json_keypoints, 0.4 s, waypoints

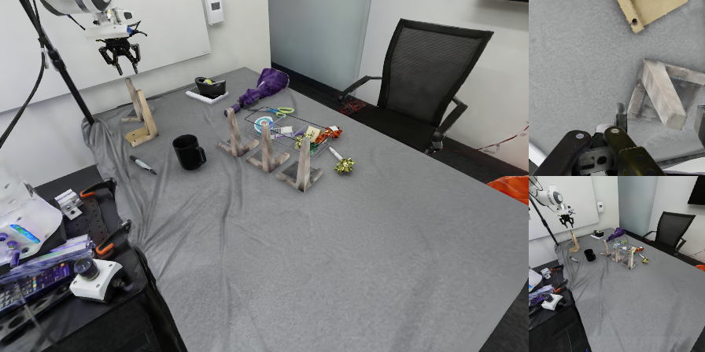R 432 474 229, -2 2 -100, -89 46 2, 55. Camera 263 -713 611, 40 62 -68, 81 -59 -6
{"arm": {"points": [434.4, 472.0, 349.3, 465.8, 457.0, 228.5, 399.1, 491.8, 230.2]}}

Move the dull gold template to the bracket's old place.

{"arm": {"points": [428.1, 352.6, 327.6, 460.3, 353.9, 205.9, 384.4, 351.0, 209.6]}}
